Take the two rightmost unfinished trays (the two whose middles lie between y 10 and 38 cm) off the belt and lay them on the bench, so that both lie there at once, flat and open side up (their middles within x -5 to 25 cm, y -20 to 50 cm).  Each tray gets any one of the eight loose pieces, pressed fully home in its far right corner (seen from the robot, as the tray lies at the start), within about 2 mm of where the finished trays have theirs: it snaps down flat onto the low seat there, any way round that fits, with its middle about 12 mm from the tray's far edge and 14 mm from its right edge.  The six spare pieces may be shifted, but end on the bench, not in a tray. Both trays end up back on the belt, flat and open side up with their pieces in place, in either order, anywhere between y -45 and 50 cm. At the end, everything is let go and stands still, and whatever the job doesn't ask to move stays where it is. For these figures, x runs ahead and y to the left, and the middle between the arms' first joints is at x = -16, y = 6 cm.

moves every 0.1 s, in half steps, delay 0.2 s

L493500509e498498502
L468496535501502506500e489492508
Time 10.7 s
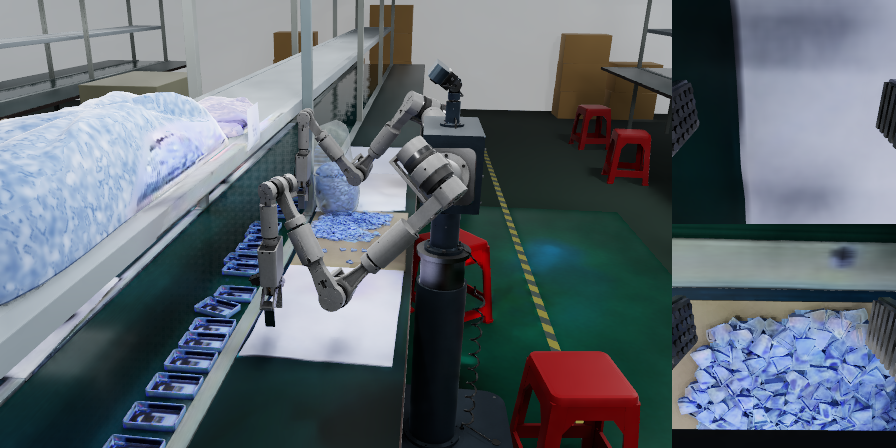C520 R466686806499600502511499599080e516655811 L459687593503600501511499599082e495665584

L445496566500504512500e480486517
L427496599498504516500e473480524
L421498628499506518500e466472531
L420500648501506520500e463466537
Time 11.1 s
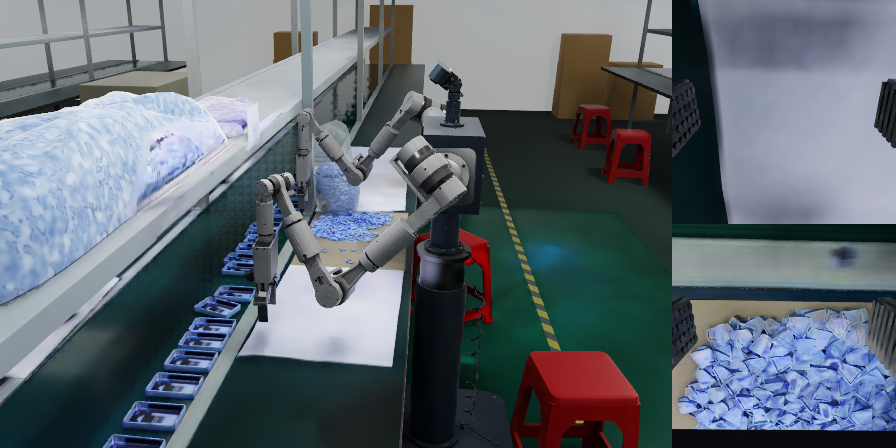C520 R466686806499600502511499599080e516655811 L449688605497600499512501599082e492662587

L425504660501506522500e461462542
L434510665501506522500e462458544
L443516659501504520500e462456546
L454520648503500520500e466456545
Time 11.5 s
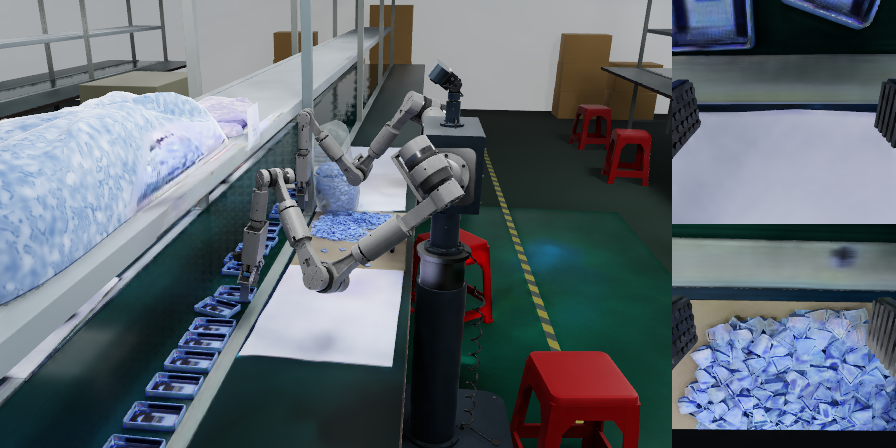C520 R466686806499600502512499599080e516655811 L434690638482598500515502599082e485656595

L461520629502500518500e472458542
L466520608502500516500e475462538
L469516585504498516500e482468531
L476512560504498512500e487476522
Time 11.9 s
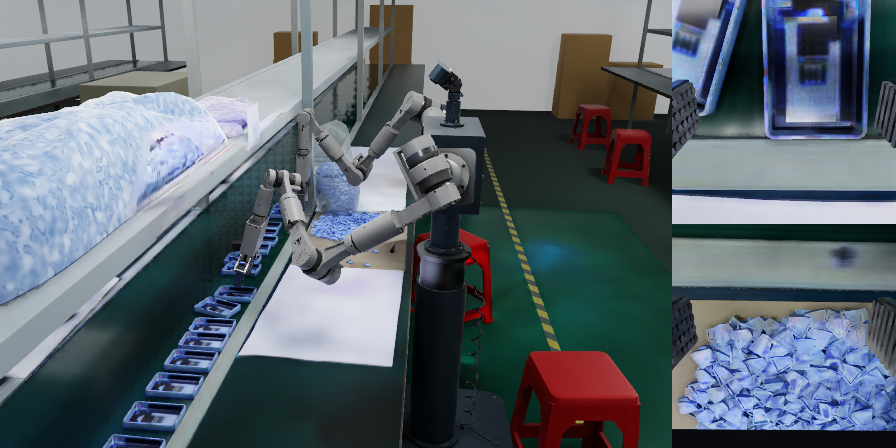C520 R466686806499600502512499599080e516655811 L426696666470595502514502599082e479648603

L487506534501500506500e492484513
L492498515e495492505
L495494507
L496494503
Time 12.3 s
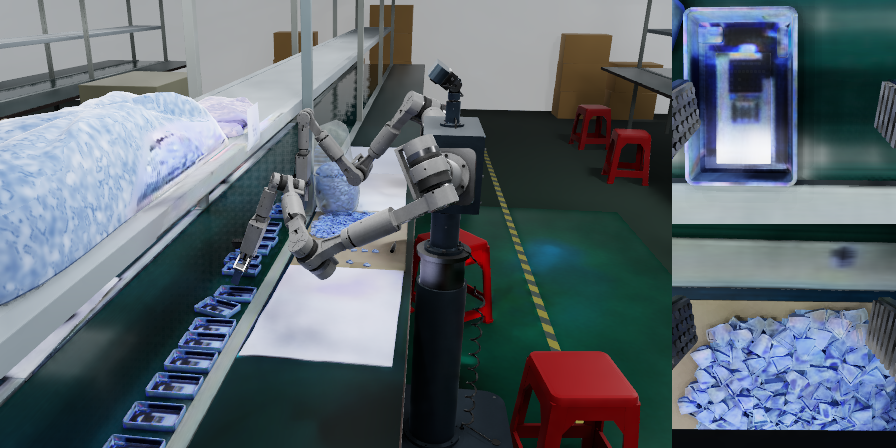C520 R466686806499600502512499599080e516655811 L423698674465594502514503599082e477644607

L498496502
L496496503
hold
hold
hold
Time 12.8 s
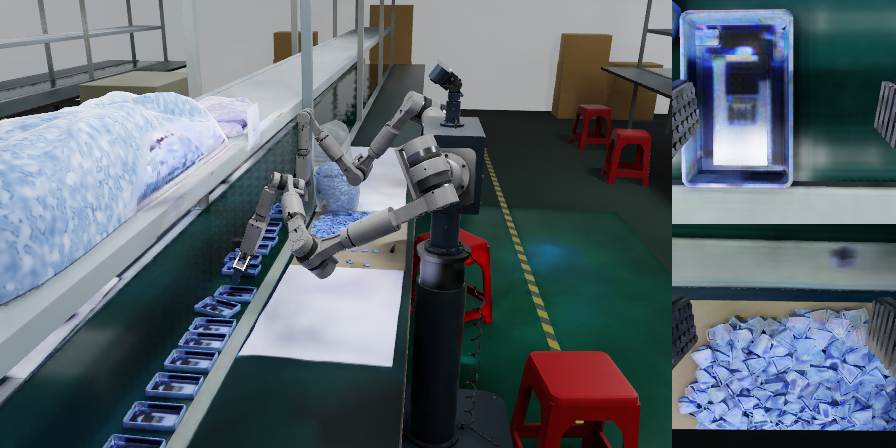C520 R466686806499600502512499599080e516655811 L423698674465594503514502599082e477644607

hold
R500500500500500500460 L502512500500500502460
R500500500500500500460 L504522501502500502460
R500500500500500500460 L506526499500500500460
R500500500500500500479 L504518497500500500470
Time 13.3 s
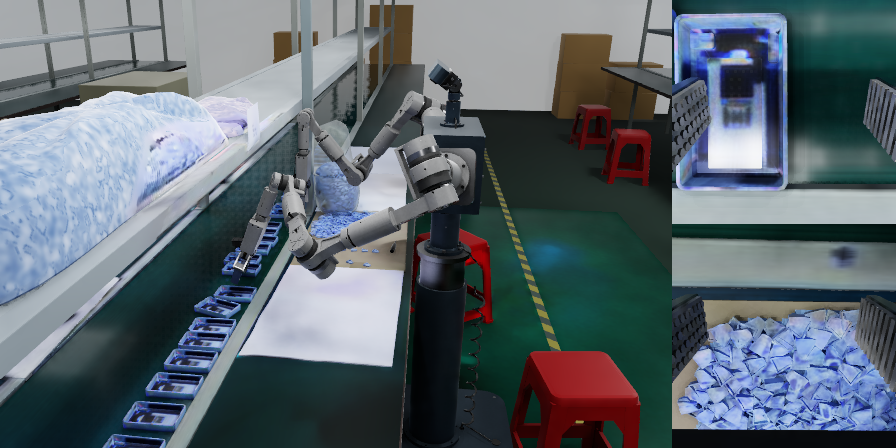C520 R466686806499600502512499599053e516655811 L423699675464593504514501599054e478645607

L502516500500500500486
R500500500500500500506 L502518500500498500495
L500514500e495494493
L500510500500500500490e491492491
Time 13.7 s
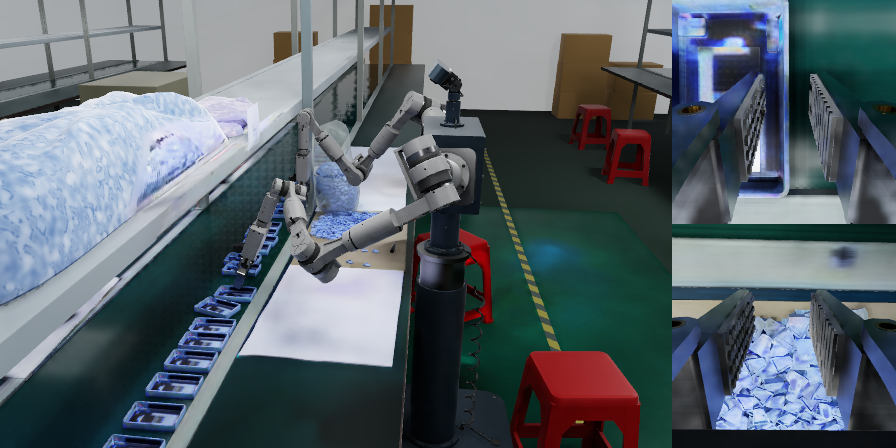C520 R466686806499600502512499599029e516655812 L423703675464593504513501599019e479646606

Re502496514 L497508496500500500490
Re502496516 L500504498500500500484
L500502498500500500495
hold
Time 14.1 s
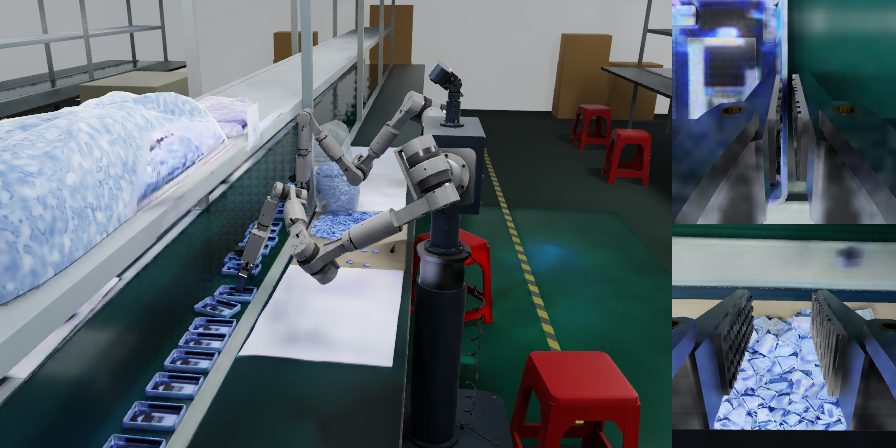C520 R466685806499600501511499599030e516655812 L424705675464593504514501599002e478646605

hold
L500496500
L500490500
L500488500
L500490500
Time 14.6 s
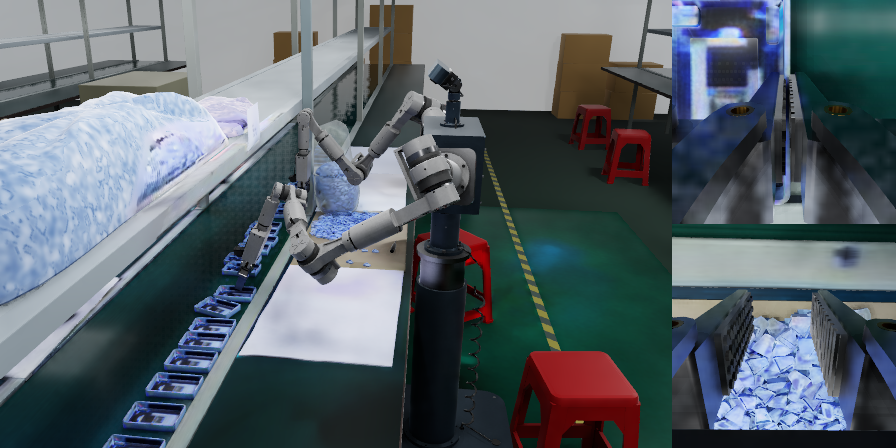C520 R466685806499600501512499599030e516655813 L424704675464593504514501599002e478646605

L498490500e490486497
L498490500e488484498
L498490498
Re502496514 L500492500
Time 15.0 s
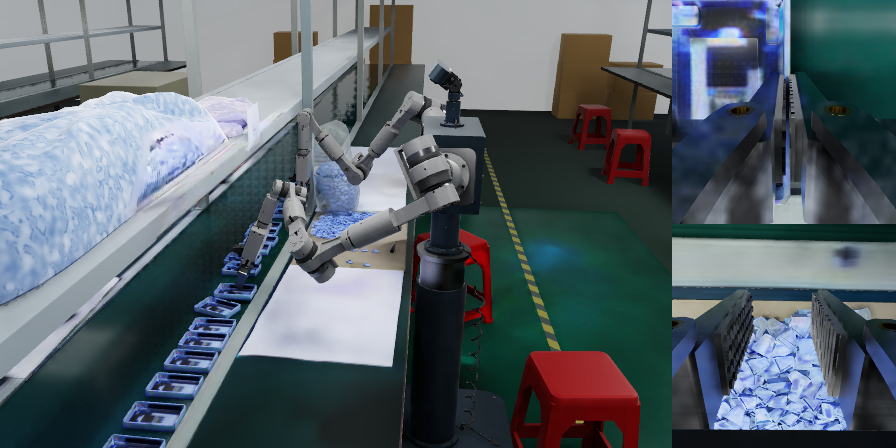C520 R466685806499600501512499599030e516655813 L423702674464593504513501599002e477644604

Re502496514 L500494502
L498494500
L498496500
R500490500 L500490500
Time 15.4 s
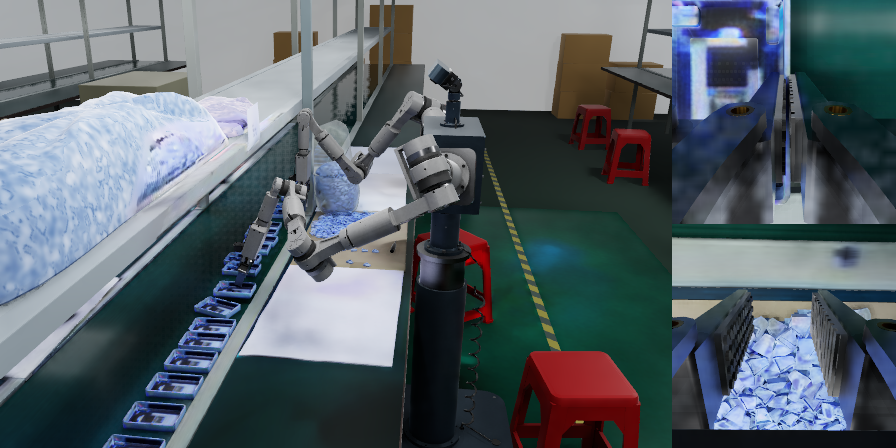C520 R466685806499600501512499599030e516654815 L423701675464593504513501599002e476643604

R498482500 L500482500
R498488500 L498488500
R500496500 L498496500
hold
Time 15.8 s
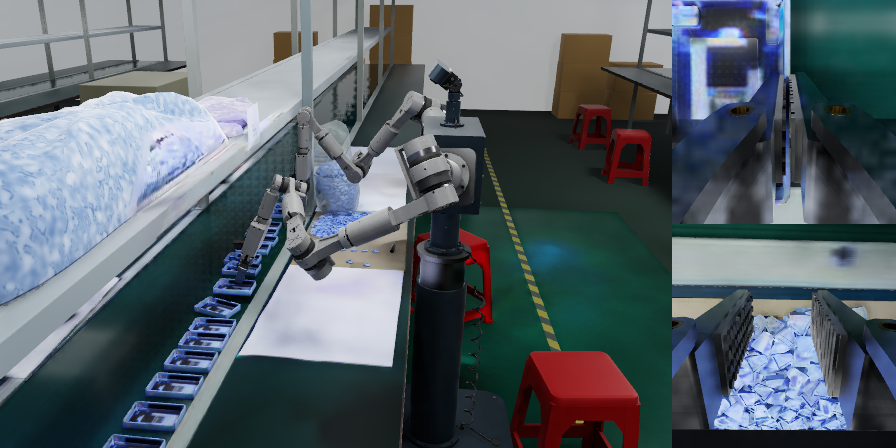C520 R466684806499600501511499599030e515654815 L423699675464593504513501599002e476643605

hold
L537502533500506500499e505500520
L630506607500518498499e519502566
L737510667500534498499e538504612
L798508669500544500499e555502632
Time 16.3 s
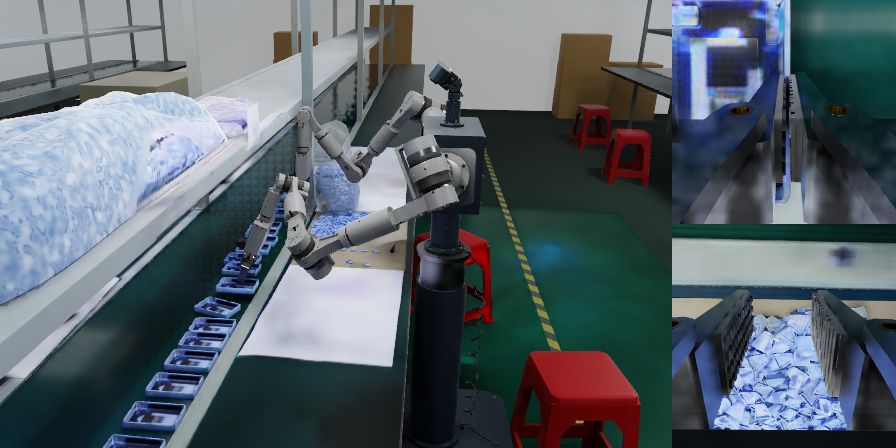C520 R466684806499600501512499599030e515653815 L434699683465593505517501599002e478643611

L682504588500528500499e537500578
L653502554498522502499e535498564
L636502536498518502499e534498558
L584502527500516500499e521500533
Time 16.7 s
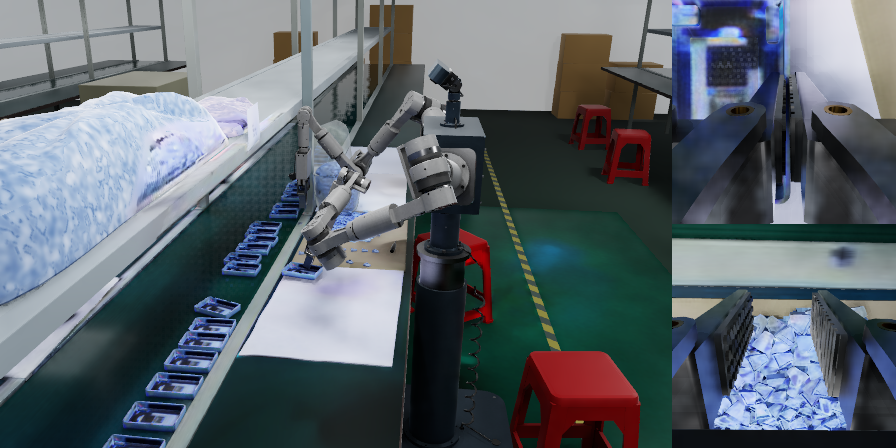C520 R466684806499600501512499599030e515653815 L478700706466593512537502593002e485643628

L510500503
hold
hold
hold
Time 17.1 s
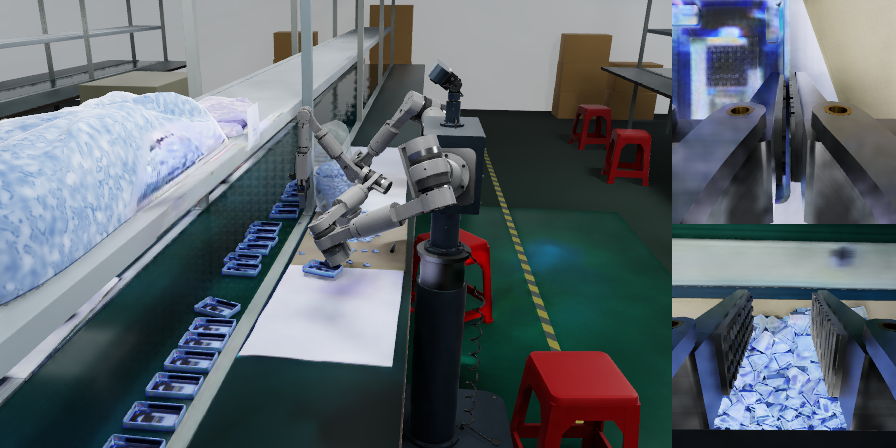C520 R466684806499600501512499599030e515653815 L490700710468594515544501590002e488643633

L498506500
L498514498
L500510498
L500508498e478472501
L500506500e472464502
L494502499500500502514
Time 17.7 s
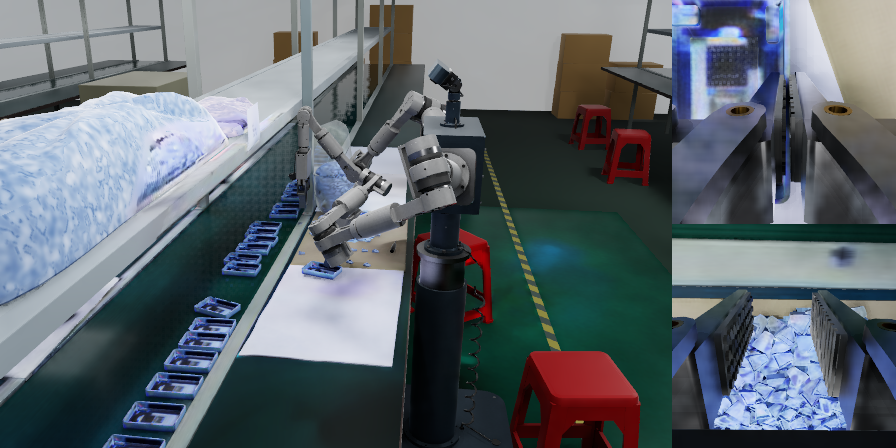C520 R466684806499600501512499599030e515653815 L490703710468594515543501590002e487642633

L498500498500498500512
L500500498500498500518e486476504
L500498500500500500510e483470506
L496484501498502502520
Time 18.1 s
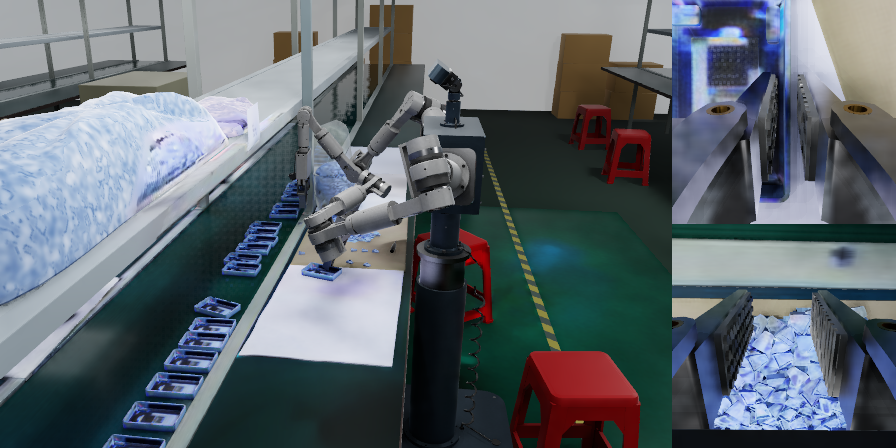C520 R466684806499600501512499599030e515653815 L490703710468594515542500591014e484638633

L500476502500500500516
L503472504500500500511
L504472501e478450513
L504478501e475446511
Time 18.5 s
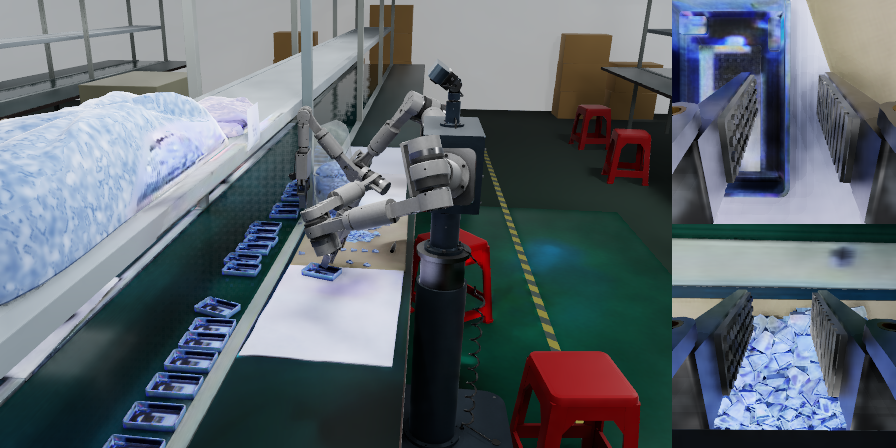C520 R466684806499600501512499599030e515653815 L489699710467593514543501590033e482633635

L498488500
L500496498
hold
hold
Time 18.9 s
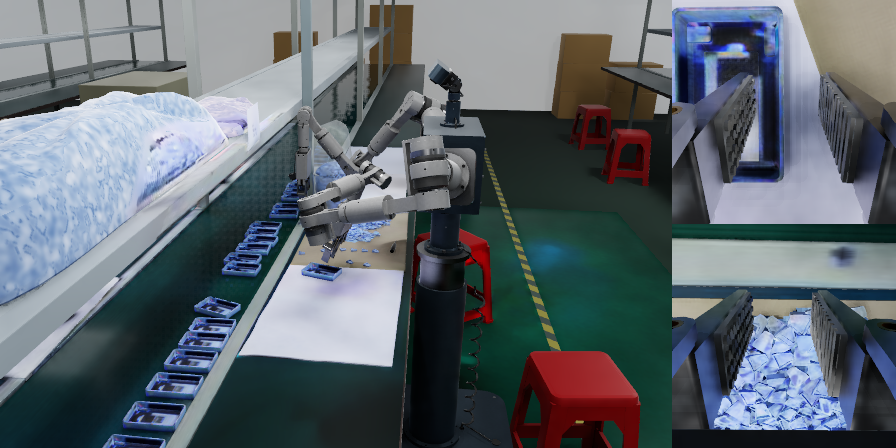C520 R466684806499600501512499599030e515653815 L490696711467593515544501590033e480629636

L495502497e493496495
L475500493501498496500e487500480
L447500485501500494500e480510456
L421500473503500492500e473516437
L399502459503498492500e473522419
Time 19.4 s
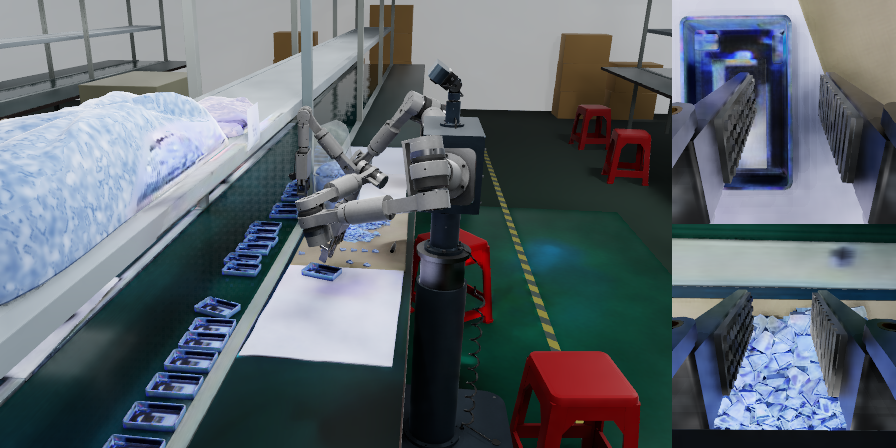C520 R466684806499600501512499599030e515653815 L484695709469594515545500589033e478630631

L379502442503496494500e475524405
L366504422503496495500e477526392
L357506401e484524383
L355508385e489522380
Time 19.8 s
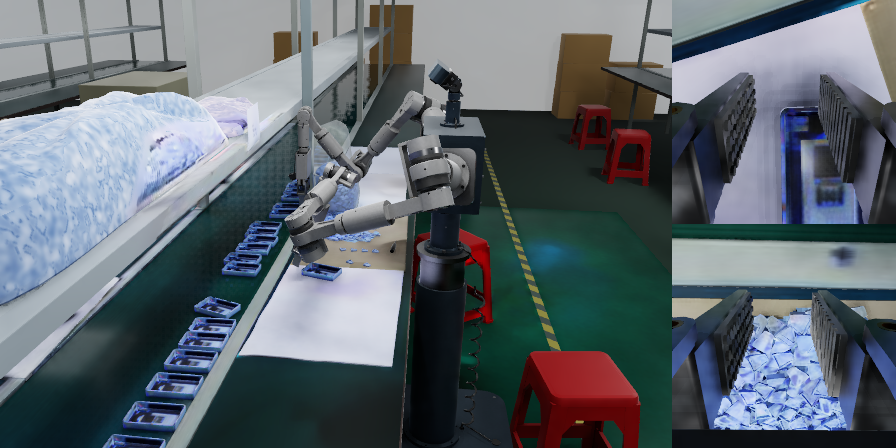C520 R466684806499600501512499599030e515653815 L460696698473595517545497589033e474635613

L361508372502496502500e498518381
L374506364501496506500e504514386
L393504367497498506500e509508402
L413502383497498505500e509504420
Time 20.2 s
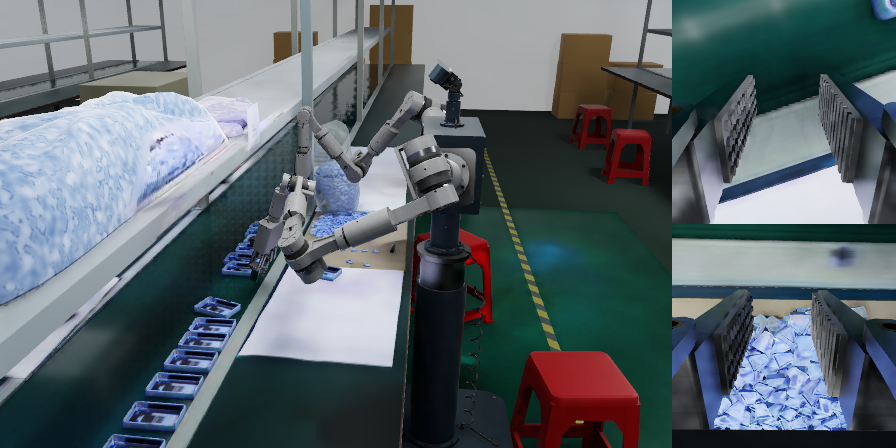C520 R466684806499600501512499599030e515653815 L431698671471594517544498590033e473639590

L437500410499498504500e510500440
L464498446e505498463
L487496482e500496488
L498496502
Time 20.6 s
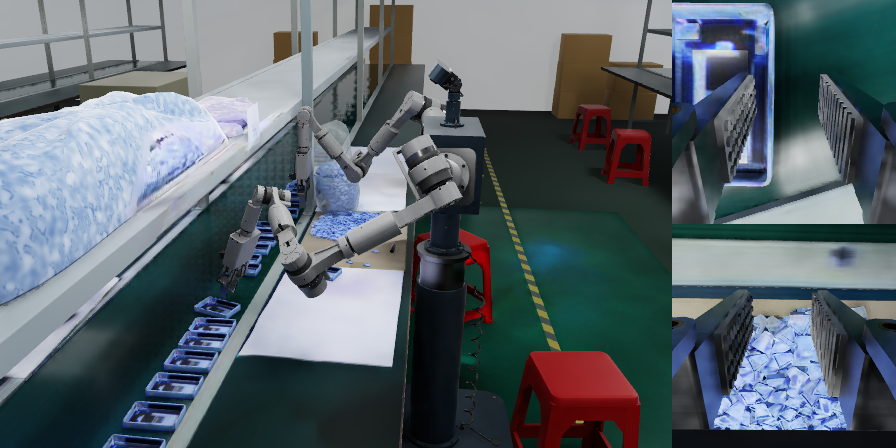C520 R466684806499600501512499599030e515653815 L416699651468594514544502590033e475641577

L501496508
L501496508
L501496506
L501496506
L501496504
hold
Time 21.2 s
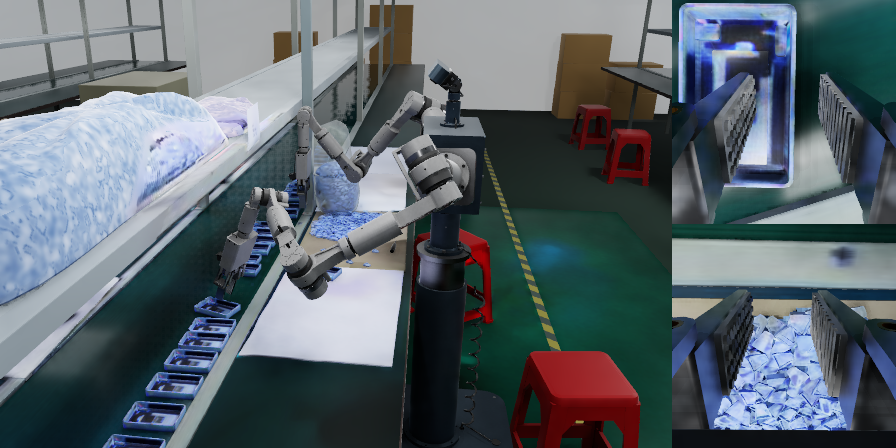C520 R466684806499600501512499599030e515653815 L416699651468594514544501590033e475641575

hold
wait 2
R500504488500496500500e499502496
R502514455502482500500e500506488
R509526416504464499500e503512477
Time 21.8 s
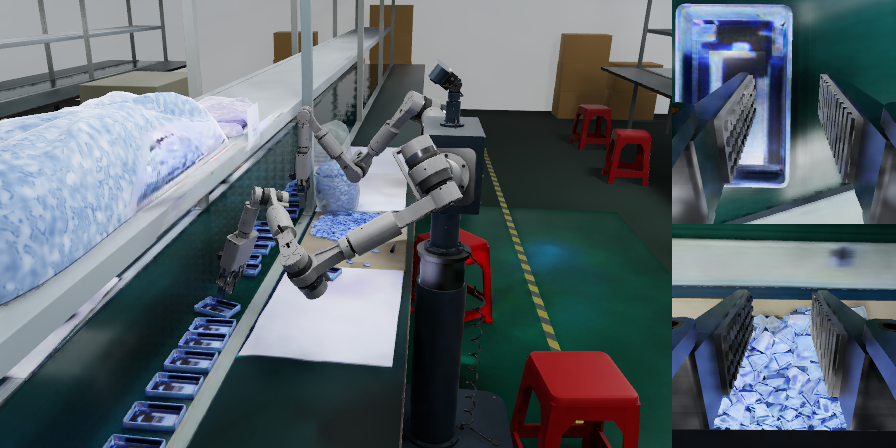C520 R466684805499600501511499599030e515654814 L417698651468594515544501590033e475641575

R522536382504450499500e506516467
R541540357502442500500e507518463
R560542348500438498500e509518460
R575540356497438496500e509516462
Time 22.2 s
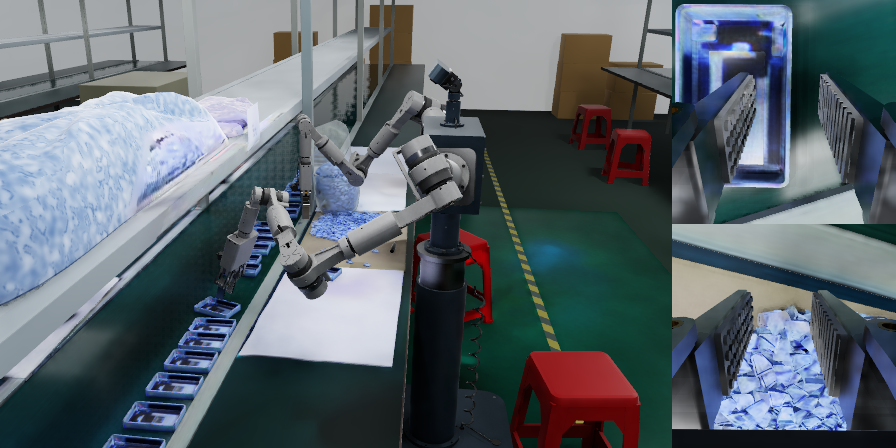C520 R471691783499600503477496597030e516656809 L417698651468594515544501590033e475641575

R581534374497444494500e507514467
R574526405497456496500e507510475
R547514443498474498500e504506485
R519504479498490498500e501502494
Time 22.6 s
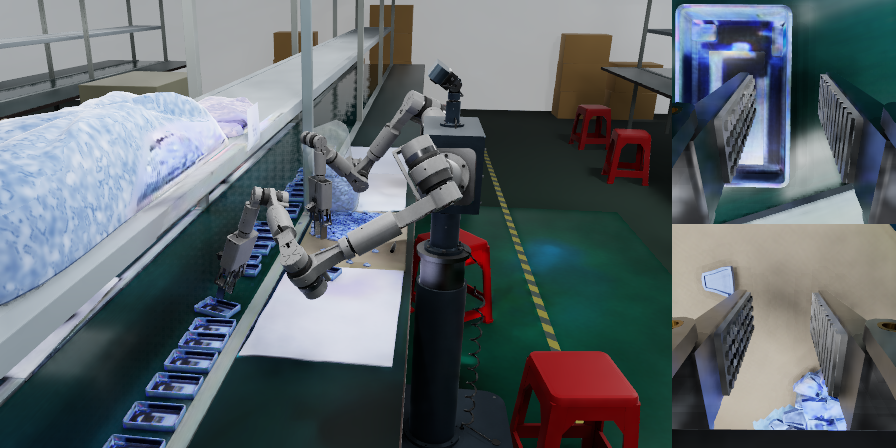C520 R487698756501600501441500581030e518659803 L417698651468594515544501590033e475641575

R504500497
hold
hold
hold
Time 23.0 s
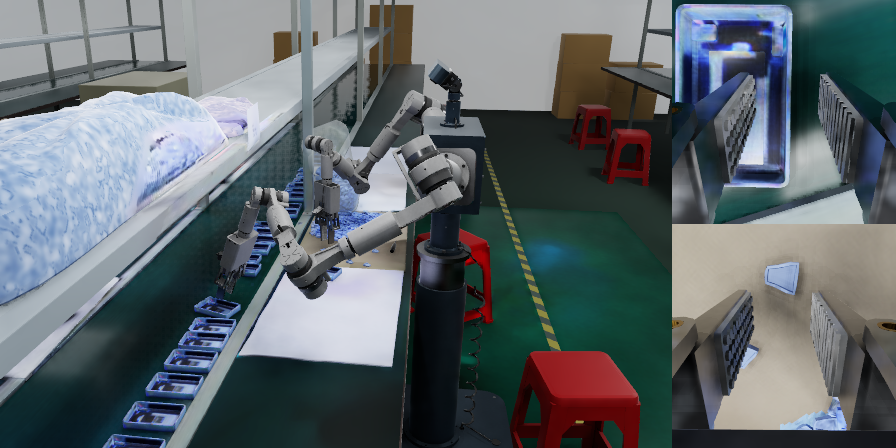C520 R489698753501600500437501578030e519660801 L417698651468594515544501590033e475641575

R493516493500506500500e505506495
R486544484500520500500e518518487
R488550486502522500500e522520485
R497528492500510500500e513512492
R502506498
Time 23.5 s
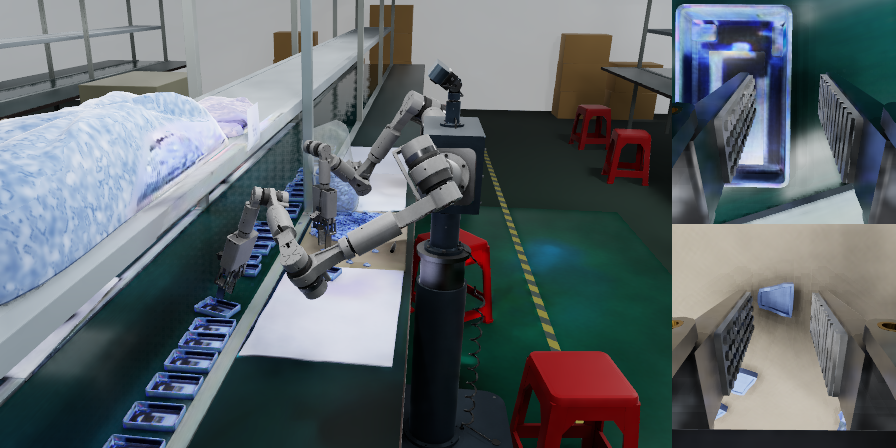C520 R486705751501600500446500584030e520662801 L417698651468594515544501590033e475641575

hold
hold
hold
R498502500 L502512500498500500491
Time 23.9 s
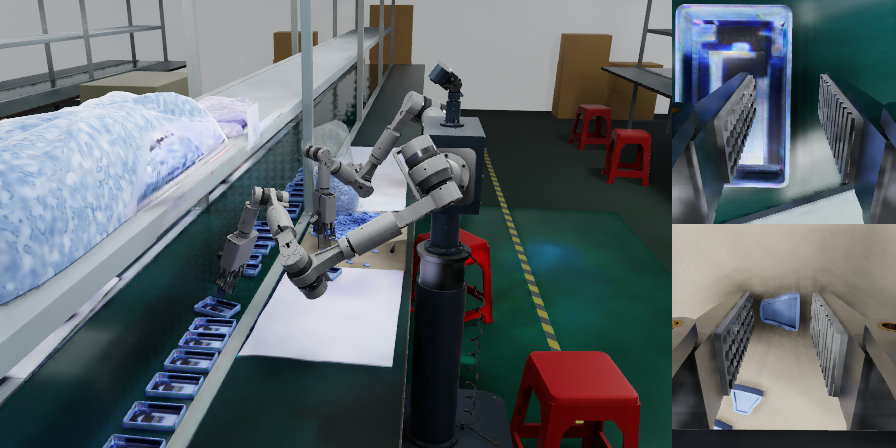C520 R486706751501600500447500585030e522663800 L417698651468594515544501590033e475641575

L502524500498502500491
L502522500500504500493
L502520498500502500496
L502520498
Re491492509 L502514498
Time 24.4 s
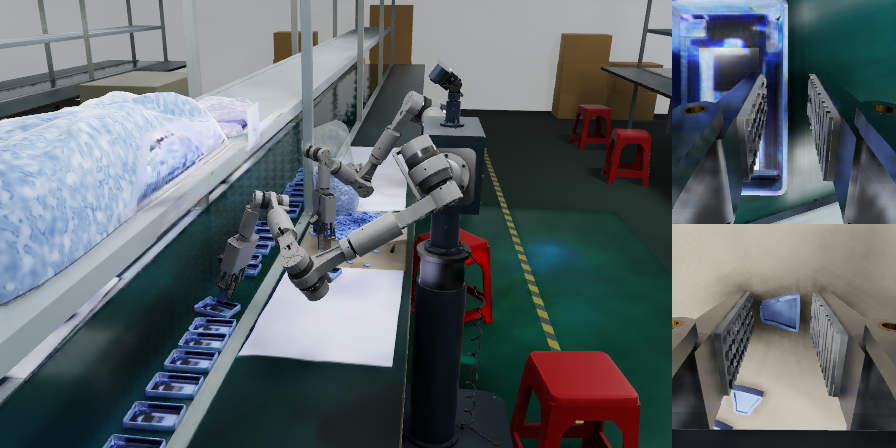C520 R486706751501600500447500585030e521663800 L417702652468593515545501589022e476642575

R500502500500500498496e491490511 L500508500500500500490
L500508500500500500491
R500500498500500500486 L500506500500500500485
R502500498500500500489 L500502500500500500495
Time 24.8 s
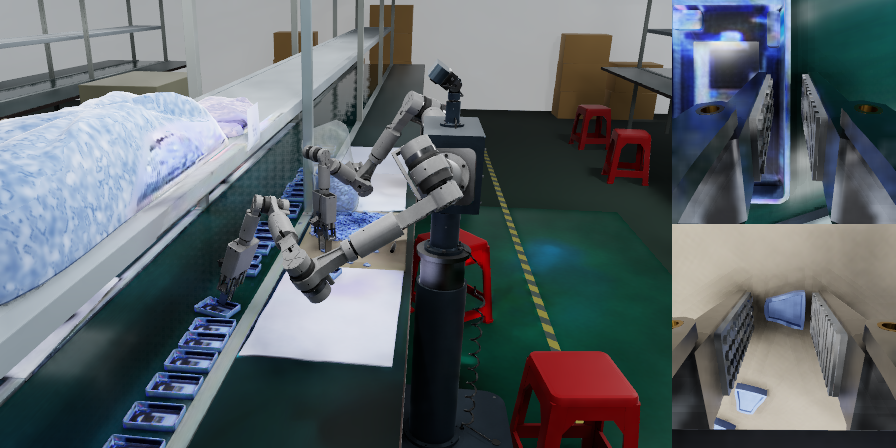C520 R487706751502600500447501585027e521662801 L417704651468593515545501589005e476643575

R502500500500500500494
hold
R500488498e485486508 L500490500
R500476498e479480507 L500480500
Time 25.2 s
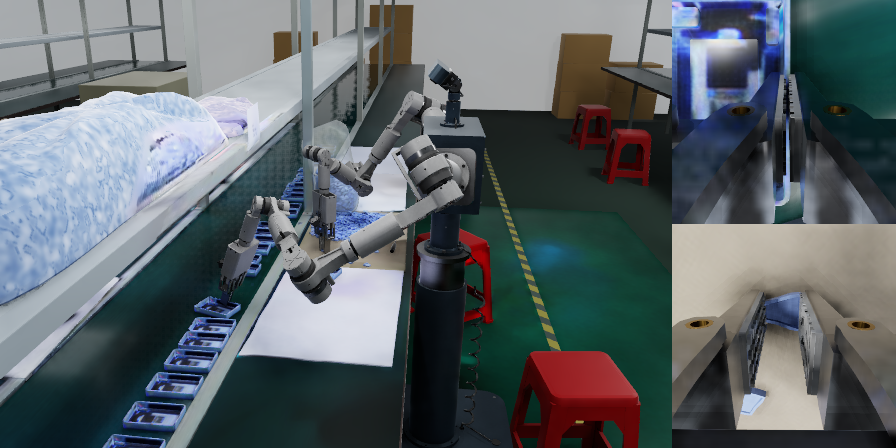C520 R487706751501600500447501585017e520661801 L417704651468593515545501589001e476643575

R496472503 L498476502
R496472501 L498474502
R498470498 L498474500
R498478498 L498482500
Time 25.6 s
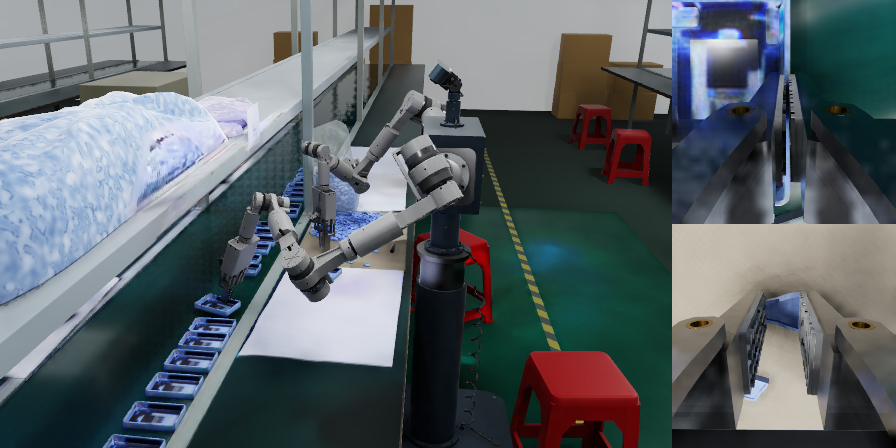C520 R486701750502600500447501585017e517659802 L417701652468594515545501589002e476642575

R498492498 L498492500
hold
hold
hold
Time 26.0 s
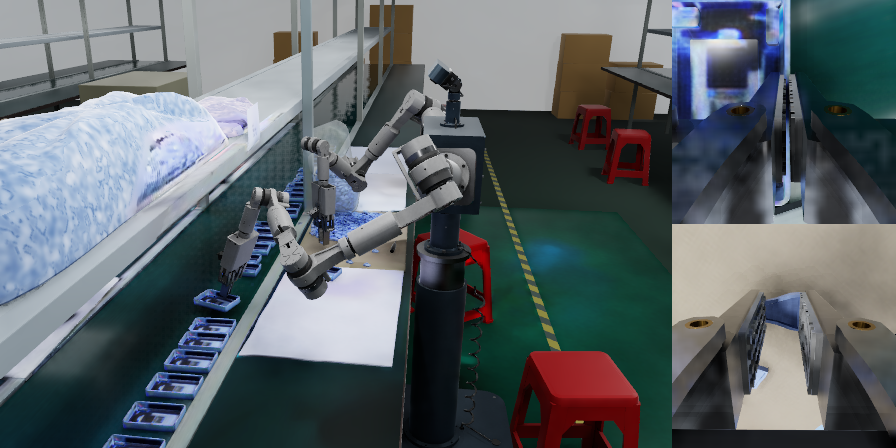C520 R486699751501600500447501585017e516658801 L417699652468593515545501589002e475641576

L509500507e499500506
L530502530e497500519
L561504558500500498499e495502535
L590506578499500496499e493502551
L611506588e495502563
L627506589e497502569
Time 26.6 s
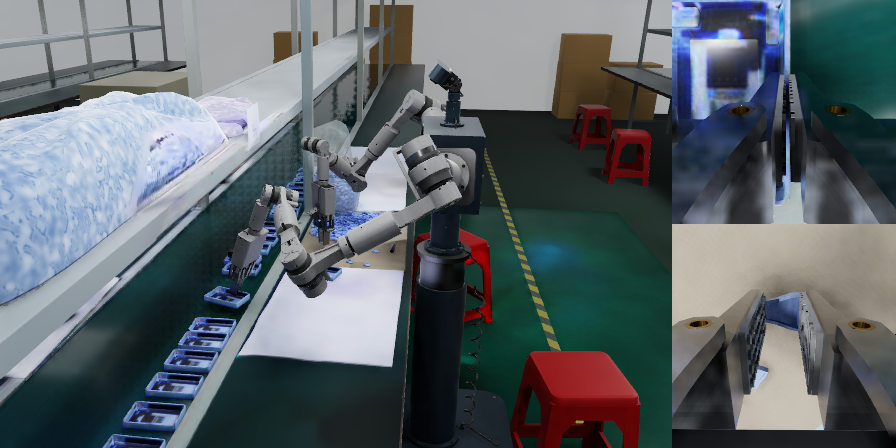C520 R486699751501600500447501585017e516658801 L428699662469594514543500590002e474641582

L639506582498502498499e498500575
L639504570e501498577
L629502557500502502499e504498572
L617502542e507498564
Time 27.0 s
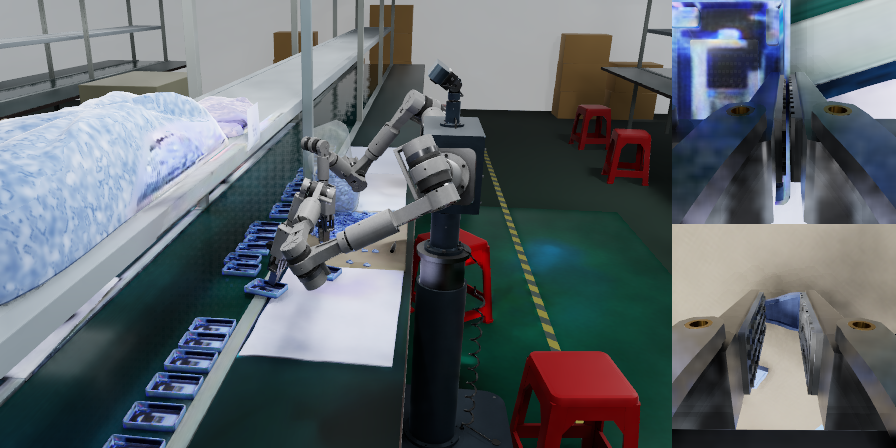C520 R486699751501600500447501585017e516658801 L456700678470594514543501591002e474641596

L599502529501502504499e507496553
L573500518e506496542
L544500510e503498524
L517500506e501500508
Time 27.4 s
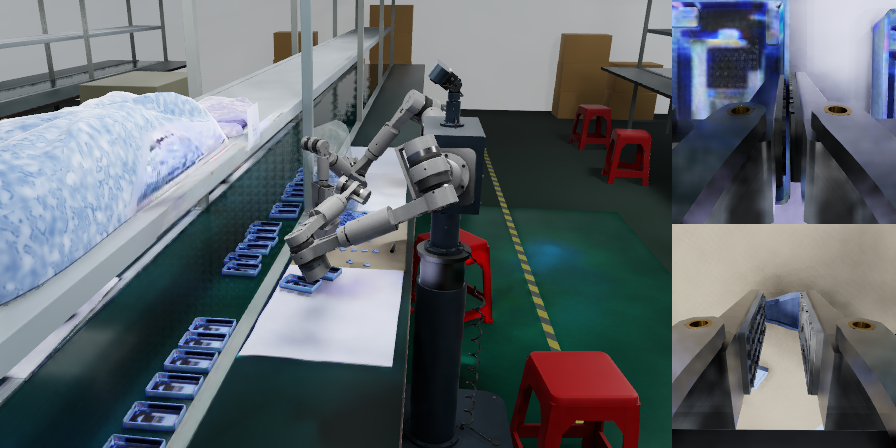C520 R486699751501600500447501585017e516658801 L477701684468594514543501590002e475641607

hold
hold
hold
hold
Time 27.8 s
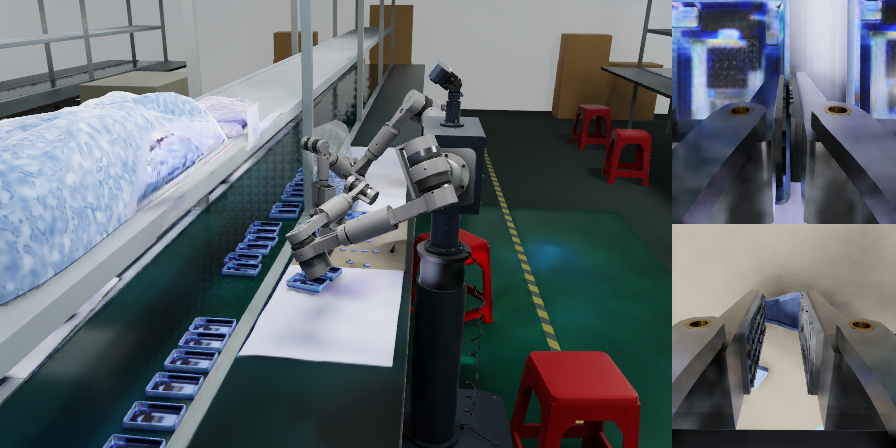C520 R486699751501600500447501585017e516658801 L479700685468594514543501590002e476641609

L498506498502500502499
L498514498
L499512496
L500506498
L500506500
L500506500500502500514
